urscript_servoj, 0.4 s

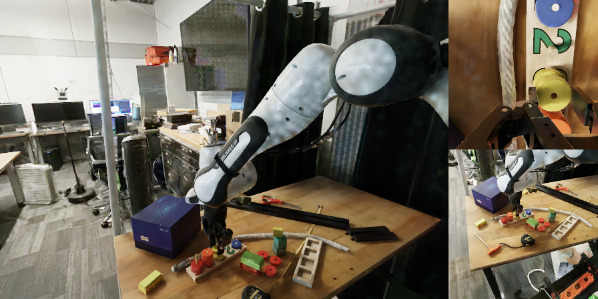R joints 3 34 1 -108 1 142 -83, 633 46 51, -1 0 -100, -100 7 1, 35. Camera 136 456 551, 71 -65 -26, -68 -73 -3
servoj([0.0589, 0.6012, 0.0106, -1.8794, 0.0123, 2.4759, -1.4400])
rq_move(145)

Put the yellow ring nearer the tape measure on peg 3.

servoj([0.0564, 0.6422, 0.0123, -1.8481, 0.0143, 2.4662, -1.4426])
rq_move(190)
